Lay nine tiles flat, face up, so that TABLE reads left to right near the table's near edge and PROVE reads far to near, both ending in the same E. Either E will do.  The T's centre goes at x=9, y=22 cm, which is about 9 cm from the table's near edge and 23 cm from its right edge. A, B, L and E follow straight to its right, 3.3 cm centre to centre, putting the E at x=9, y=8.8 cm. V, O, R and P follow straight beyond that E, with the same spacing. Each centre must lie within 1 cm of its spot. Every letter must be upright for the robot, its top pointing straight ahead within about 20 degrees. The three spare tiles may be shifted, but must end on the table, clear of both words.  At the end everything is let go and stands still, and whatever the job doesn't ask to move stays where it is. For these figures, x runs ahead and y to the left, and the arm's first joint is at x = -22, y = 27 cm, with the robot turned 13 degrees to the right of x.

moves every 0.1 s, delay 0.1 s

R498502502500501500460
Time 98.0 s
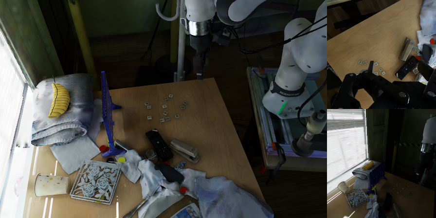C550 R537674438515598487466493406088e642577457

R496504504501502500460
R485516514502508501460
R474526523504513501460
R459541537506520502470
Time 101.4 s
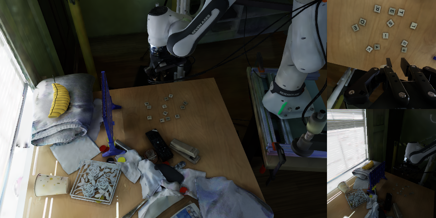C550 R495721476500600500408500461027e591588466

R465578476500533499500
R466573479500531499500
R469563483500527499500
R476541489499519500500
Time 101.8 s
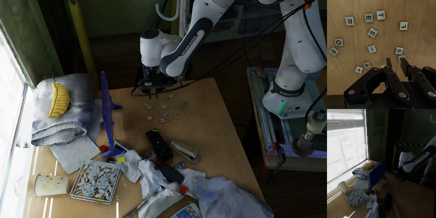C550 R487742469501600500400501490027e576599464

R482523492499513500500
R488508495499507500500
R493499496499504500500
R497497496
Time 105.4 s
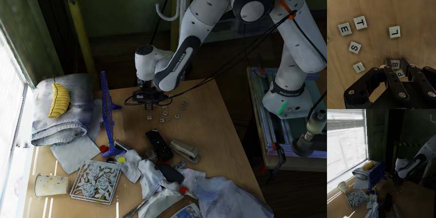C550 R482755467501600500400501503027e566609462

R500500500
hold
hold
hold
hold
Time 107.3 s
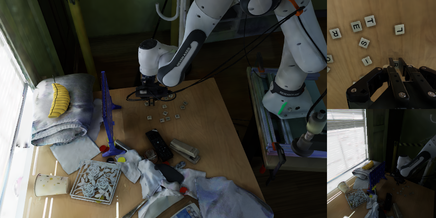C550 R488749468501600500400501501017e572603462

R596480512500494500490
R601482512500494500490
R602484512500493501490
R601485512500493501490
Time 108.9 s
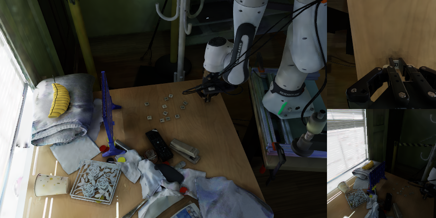C550 R554753475501600500401501486017e594586466

R493506499
R493505499
R493504499
R493503499
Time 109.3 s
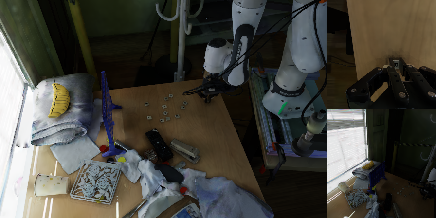C550 R554754475501600500401501486017e592587466

R493503499
R493503499
R494502500
R496502500
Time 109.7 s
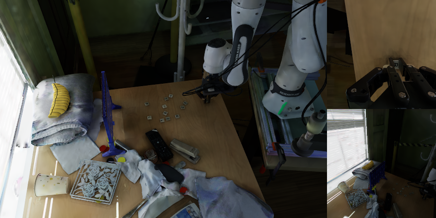C550 R553754475501600500401501486017e591587467

R498501500
hold
hold
hold
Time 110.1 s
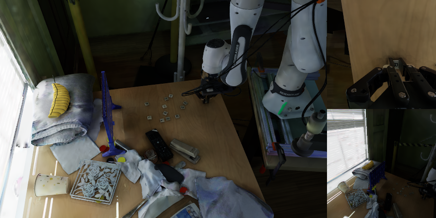C550 R552755475501600500401501486017e590588467

hold
R501499500500500499514
R501498500500500499510
R501490500500500499510
R501482500
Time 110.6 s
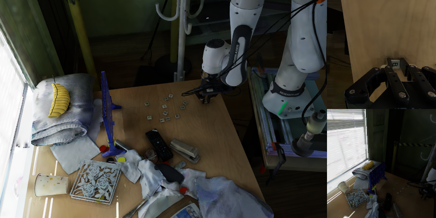C550 R552755475501600500401501486028e591587467

R497476499500504499500
R494472499500507500500
R479480498500523500500
R465489496500539500500
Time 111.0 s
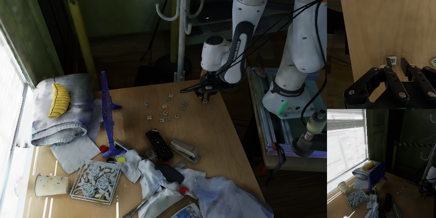C550 R550751475501600499401501490027e594586466

R451499494500552499500
R442507493500559498500
R447512494500554498500
R454515496500547497500
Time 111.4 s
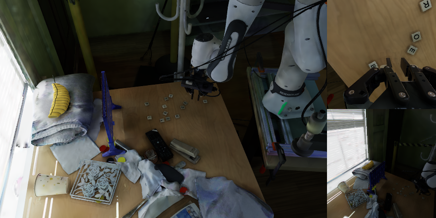C550 R536748474499600498407499537027e593586463

R470514499501533497500
R481511502501522497500
R491507502501513498500
R496503501501508498500
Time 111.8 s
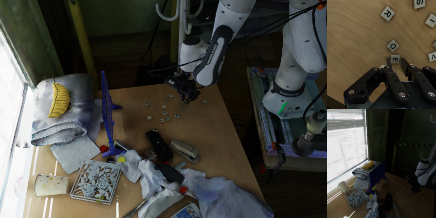C550 R526751474499600498423501564027e586590460

R499501500501505498500
R499499500500504498500
R499499499500503499500
R500499500500503499500
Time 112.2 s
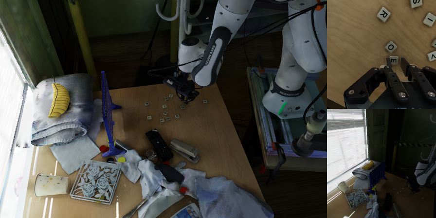C550 R526752474500600498425501566027e585591460

hold
hold
hold
hold
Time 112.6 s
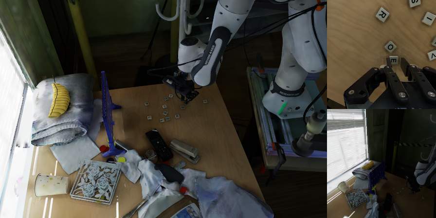C550 R526752474501600499427501568027e585591459

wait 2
R499503500500501500500
R498506501
R498508501
R499509500
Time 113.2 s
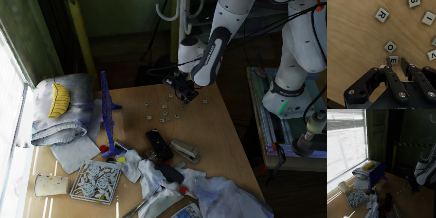C550 R526752474501600499427502569027e584591459

R500509500
R500508499
R500506499
R499505499
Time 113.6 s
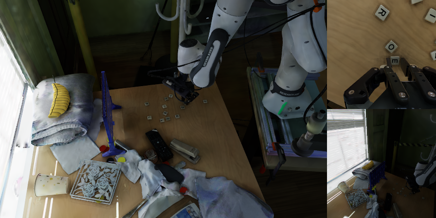C550 R527754474502600499428503570027e583593459

R498503499
R498503499
R497502499
R497502499
R497502500
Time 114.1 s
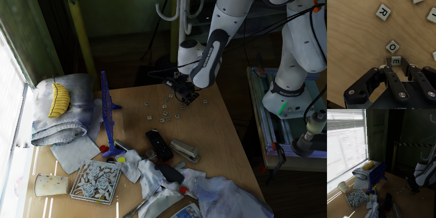C550 R527755474502600498428503570027e582593459

R499502501
R500501502
hold
hold
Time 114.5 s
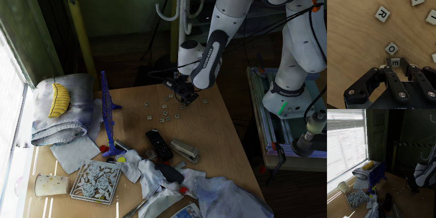C550 R526755474501600499428502569027e582593459

hold
hold
hold
hold
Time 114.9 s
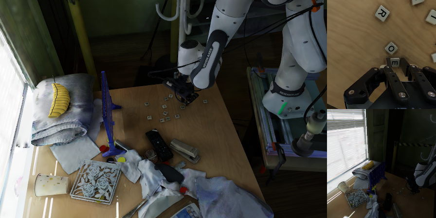C550 R526755474501600499428501569027e582593459

R501499500501501500473
R501499500501501500473
R501498500501501499476
R501498500500501499483
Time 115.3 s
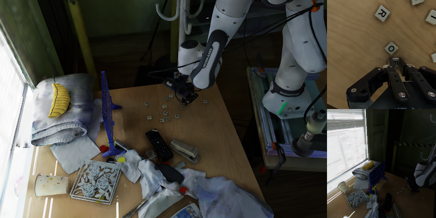C550 R526755474501600499427501569017e582593459

R501490500500501499483
R501482500500501499483
R505476502500497499490
R510472503500493499490
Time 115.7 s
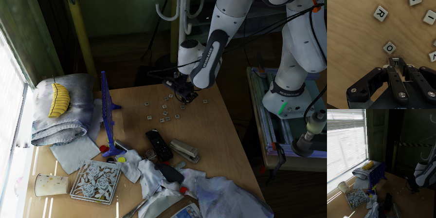C550 R525753475500600500427500568017e584592459

R525473515500477498490
R539477526500462498490
R552485537499449498490
R559491545499442498490
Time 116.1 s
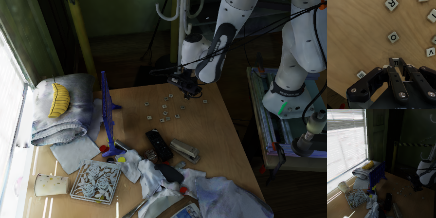C550 R531749479500600500413500550017e589588461

R552499541499446499490
R543505533500452500490
R527509519500466501490
R515511508500478501490
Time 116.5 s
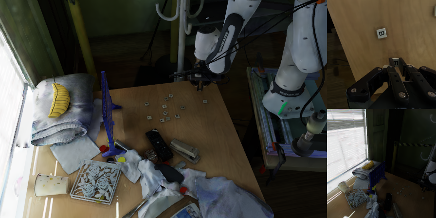C550 R547749491502600500400502501017e595586468

R506511502500487500490
R501512500500492500490
R499511500500495500490
R498510501500496500490
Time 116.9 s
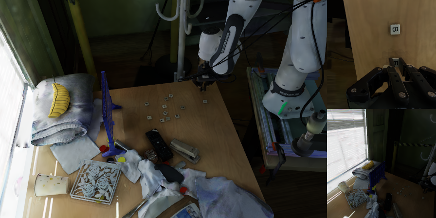C550 R550751492501600500401501489017e594586471

R498509502
R497508503
R497508503
R497507503
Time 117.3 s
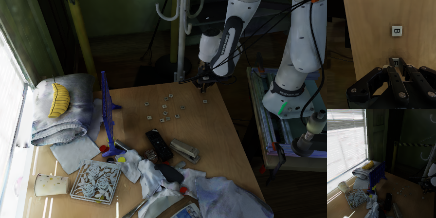C550 R550753492501600501401501488017e592587471

R496506503
R496505503
R495505503
R495504503
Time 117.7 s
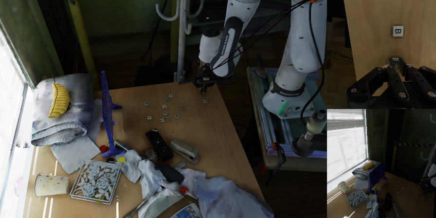C550 R551753491501600501401501488017e591588472

R495504503
R496504503
R497503503
R499502501
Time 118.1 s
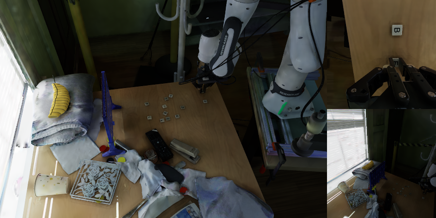C550 R550754492501600500401501486017e591588472

hold
hold
hold
hold
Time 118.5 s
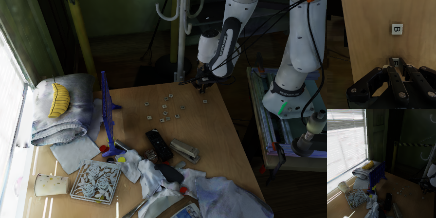C550 R549755492501600500401501486017e590589473

hold
R500498500500501500514
R500497500499501500511
R500490500499501500511
R500482500
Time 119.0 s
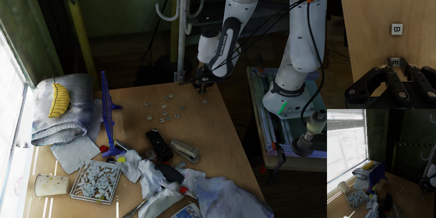C550 R549755492501600500401501486026e590589473

R495476499500502500500
R492473497499504499500
R469478492499512499500
R447484488499519498500
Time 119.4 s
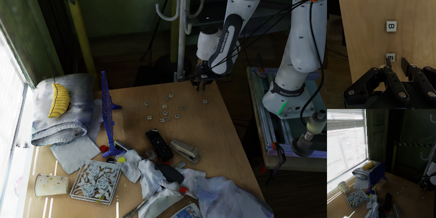C550 R546751493500600501401500487028e593587472

R424494484499525498500
R411503483499529497500
R418513486499527497500
R429520490499525496500
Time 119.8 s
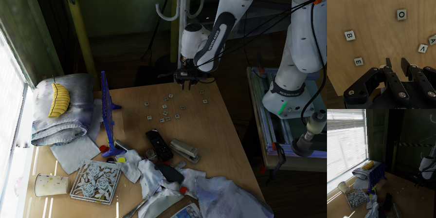C550 R521746489498600500401498511028e588590468

R454523495499518496500
R472522498499513496500
R487517498499509497500
R495513498499506497500
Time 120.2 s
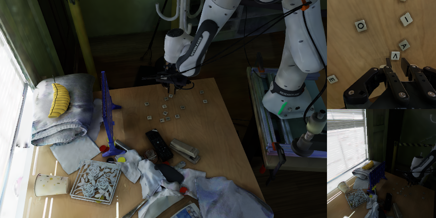C550 R510751488499600500403499523028e579596466

R498508496499505498500
R499505496499505498500
R500503495499504498500
R500503495499504499500
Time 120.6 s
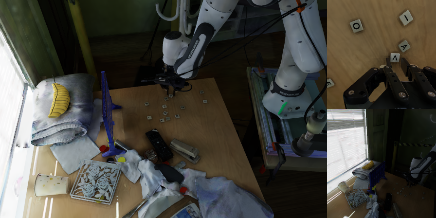C550 R510754489500600500403500524028e577598467

R501503495499504499500
R501503495499504499500
R500502495499504499500
R499501495500504499500
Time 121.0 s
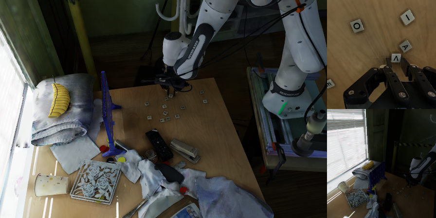C550 R510755489501600500403501524028e576599467

R499501495500504499500
R499500495500504499500
R499500496500504499500
R499500497
R499500498
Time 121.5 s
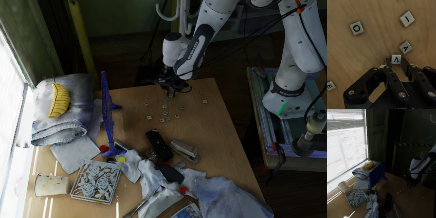C550 R510755488500600500404500527028e576599466

hold
hold
hold
hold
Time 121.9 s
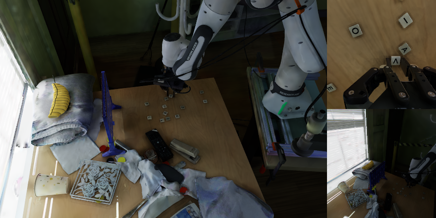C550 R510755487501600500404501528028e576599465

hold
hold
hold
R501499499499499500472
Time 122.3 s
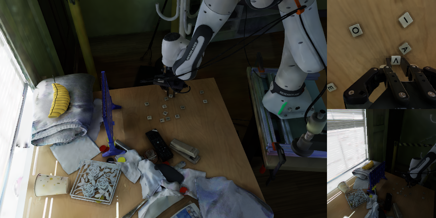C550 R510755488502600500404502528028e576599465

R501499499499499500472
R500498499499499500475
R500497500500499501483
R500490500500499501483
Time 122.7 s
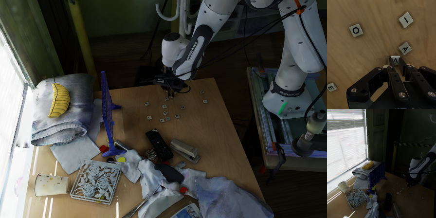C550 R510755487502600500404502528017e576599465

R500483500500499501483
R502477500500496501490
R505472500500493500490
R515474501500478500490
R524477503500464500490
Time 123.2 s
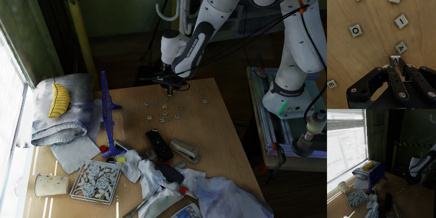C550 R509751487501600499403501525017e578597465

R537483505500447500490
R544486506500435500490
R548489507500427501490
R547490506500424502490
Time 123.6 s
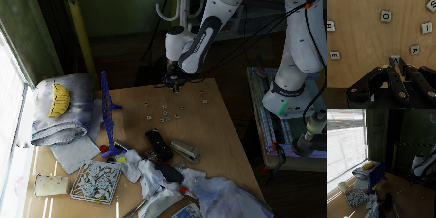C550 R517748489504600499403503475017e584593468

R546491505500422503490
R545492504500422504490
R542494503499426504490
R539497503499430504490
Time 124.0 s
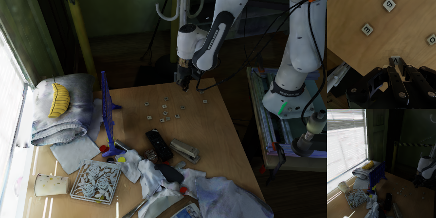C550 R530748491504600500448502415017e590589473

R531501502500443504490
R524505501500454504490
R515507498501468504490
R509508497500479504490
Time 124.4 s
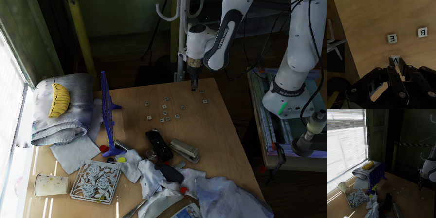C550 R540750493504600501503500400017e593588477

R503509496500487504490
R501509498500492504490
R500508499500494504490
R500507500500495504490
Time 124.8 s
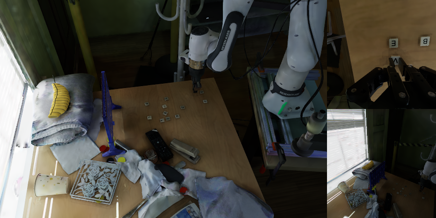C550 R541752492503600500510500400017e592589477

R499506501501495503490
R499505501501495503490
R498504501501496503490
R497504500501496504490
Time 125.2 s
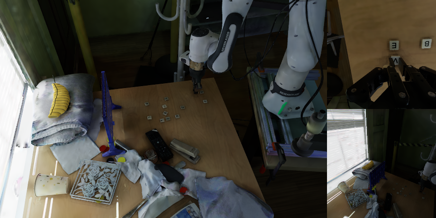C550 R542753492503600500510500401017e591590478

R496503500501496504490
R496502500501496504490
R497501499500496503490
R496501499500496503490
